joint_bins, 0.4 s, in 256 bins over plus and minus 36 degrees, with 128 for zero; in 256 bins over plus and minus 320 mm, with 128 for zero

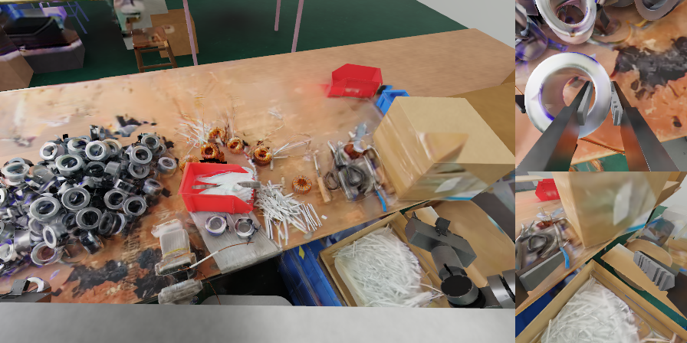R joints 145 -38 -44 103 -22 -84 -32, 425 -564 123, 79 -40 -48, -45 -89 0, 78. L joints 120 80 -87 -106 4 45 -13, 222 560 54, 52 9 -85, 5 -100 -7, 18. Torso joints 10. Base. Camera 80 -2 809, 60 -3 -80, 1 -100 4

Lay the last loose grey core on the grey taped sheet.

128 128 128 128 128 128 128 255 107 183 167 90 222 202 118 0 128 128 128 128
